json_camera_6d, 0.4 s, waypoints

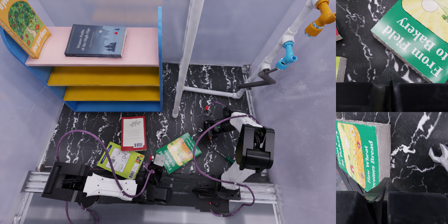R 166 143 901, -79 27 54, 56 0 83, 0. L -51 256 834, 23 -51 83, 95 29 -9, 0. Camera 903, 2 -44 -90
{"right": {"position": [0.166, 0.143, 0.901], "rotation": [-0.227, -0.962, 0.150, 0.564, -0.004, 0.826], "gripper": 0.000}, "left": {"position": [-0.051, 0.256, 0.834], "rotation": [0.192, -0.808, -0.557, 0.953, 0.288, -0.089], "gripper": 0.000}}

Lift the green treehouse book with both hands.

{"right": {"position": [0.160, 0.147, 0.915], "rotation": [-0.225, -0.963, 0.147, 0.561, -0.005, 0.828], "gripper": 0.000}, "left": {"position": [-0.045, 0.262, 0.848], "rotation": [0.172, -0.811, -0.559, 0.954, 0.278, -0.109], "gripper": 0.000}}
